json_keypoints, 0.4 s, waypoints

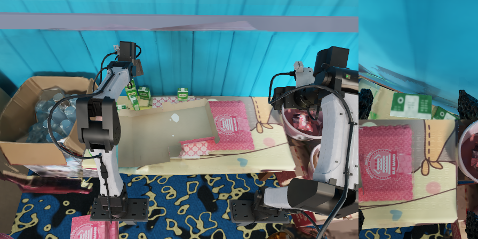R 277 -310 318, 47 -1 -88, -3 -100 0, 94. L 551 282 192, 70 26 -66, 34 -94 -2, 80. Camera -147 49 854, 55 -1 -83, 1 -100 1
{"right": {"points": [220.4, -308.4, 423.7, 278.8, -253.1, 318.1, 275.9, -367.1, 318.2]}, "left": {"points": [466.9, 250.3, 270.6, 568.2, 235.0, 190.7, 534.5, 328.9, 192.3]}}

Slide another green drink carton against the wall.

{"right": {"points": [220.3, -308.4, 423.8, 278.8, -253.0, 318.1, 275.8, -367.0, 318.3]}, "left": {"points": [463.8, 255.2, 251.0, 565.2, 236.2, 171.8, 534.9, 331.6, 173.4]}}
